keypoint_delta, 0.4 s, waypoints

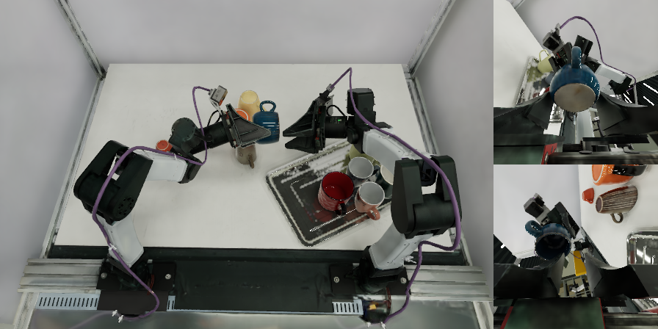R 98 748 504, -95 23 19, 21 97 -12, 46. L 30 717 497, 94 -15 29, 1 -88 -48, 85. Camera 940, -2 87 49, 100 2 0

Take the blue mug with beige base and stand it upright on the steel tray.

R454495505502509501502500499 L499499499501536519502463480
